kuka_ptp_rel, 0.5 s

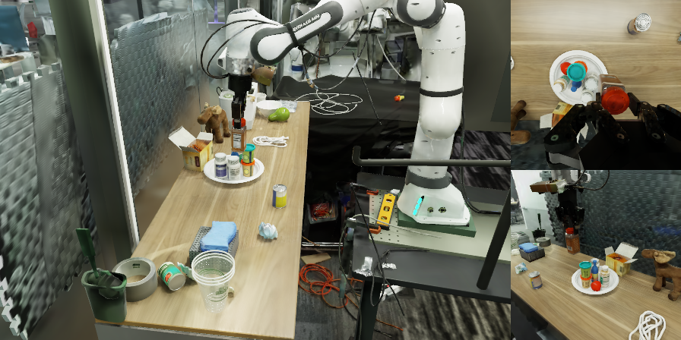R joints -6 9 15 -109 -4 120 3, 596 83 235, 3 0 -100, -13 99 0, 44. Camera 201 1320 769, 23 -85 -48, -96 -27 0

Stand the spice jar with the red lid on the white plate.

PTP_REL {A1 -2.09, A2 8.64, A3 -2.21, A4 12.84, A5 -0.83, A6 -4.26, A7 -4.64}
GRIP(3.4)
